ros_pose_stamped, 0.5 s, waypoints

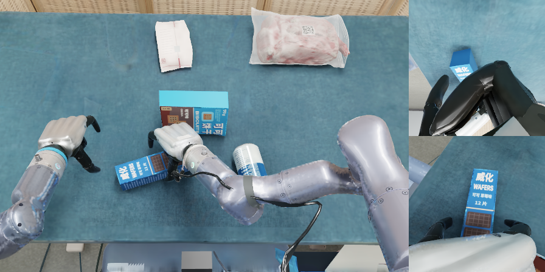R 346 92 51, -24 45 -86, 87 48 1, 87, tips -7 78 135, -17 149 141, -25 76 98, -38 82 79, -53 78 68. L 346 231 108, 6 -47 -88, 99 13 0, 88, tips 5 75 136, 17 150 140, 25 80 93, 39 85 77, 54 82 65. Camera 0 2 854, 46 -1 -89, 2 -100 2
right_pose: {position: {x: 0.3462, y: 0.0919, z: 0.0507}, orientation: {x: -0.489, y: -0.832, z: -0.137, w: 0.225}}
right_gripper: {position: 0.0870}
right_thumb: {thumb_x: -0.0073, thumb_y: 0.0780, thumb_z: 0.1349}
right_index: {index_x: -0.0174, index_y: 0.1485, index_z: 0.1411}
right_middle: {middle_x: -0.0251, middle_y: 0.0755, middle_z: 0.0983}
right_ring: {ring_x: -0.0380, ring_y: 0.0821, ring_z: 0.0789}
right_little: {little_x: -0.0531, little_y: 0.0784, little_z: 0.0682}
left_pose: {position: {x: 0.3458, y: 0.2305, z: 0.1083}, orientation: {x: 0.639, y: 0.728, z: -0.163, w: 0.185}}
left_gripper: {position: 0.0883}
left_thumb: {thumb_x: 0.0049, thumb_y: 0.0747, thumb_z: 0.1362}
left_index: {index_x: 0.0171, index_y: 0.1500, index_z: 0.1404}
left_middle: {middle_x: 0.0247, middle_y: 0.0801, middle_z: 0.0927}
left_ring: {ring_x: 0.0387, ring_y: 0.0852, ring_z: 0.0768}
left_little: {little_x: 0.0536, little_y: 0.0819, little_z: 0.0651}

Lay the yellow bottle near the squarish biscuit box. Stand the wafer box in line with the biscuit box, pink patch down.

right_pose: {position: {x: 0.3466, y: -0.0051, z: 0.1143}, orientation: {x: -0.589, y: -0.764, z: -0.165, w: 0.205}}
right_gripper: {position: 0.0945}
right_thumb: {thumb_x: -0.0072, thumb_y: 0.0789, thumb_z: 0.1342}
left_pose: {position: {x: 0.3393, y: 0.1411, z: 0.0870}, orientation: {x: 0.652, y: 0.735, z: -0.128, w: 0.138}}
left_gripper: {position: 0.0943}
left_thumb: {thumb_x: 0.0048, thumb_y: 0.0751, thumb_z: 0.1359}
left_index: {index_x: 0.0171, index_y: 0.1496, index_z: 0.1404}
